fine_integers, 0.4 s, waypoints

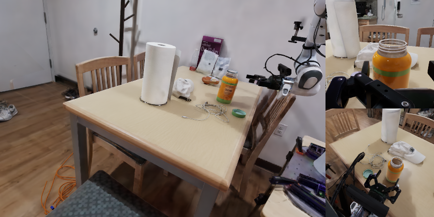R 488 -272 167, 86 51 -3, 51 -86 0, 88. Camera 137 826 408, 58 -69 -43, -71 -69 14
48766,-27193,16691,-19547,-5319,-18973,8800

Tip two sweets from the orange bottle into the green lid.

49509,-27289,17275,-19036,-5502,-18976,8760
